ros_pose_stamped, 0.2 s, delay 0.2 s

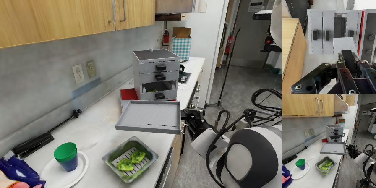R 376 58 223, 74 -68 -2, -3 0 -100, 20. Camera 241 512 545, 53 -70 -47, -80 -59 -3
pose: {position: {x: 0.3765, y: 0.0583, z: 0.2233}, orientation: {x: -0.293, y: 0.652, z: -0.643, w: 0.275}}
gripper: {position: 0.0196}

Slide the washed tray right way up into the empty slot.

pose: {position: {x: 0.3905, y: 0.0550, z: 0.2088}, orientation: {x: -0.286, y: 0.647, z: -0.647, w: 0.283}}
gripper: {position: 0.0000}
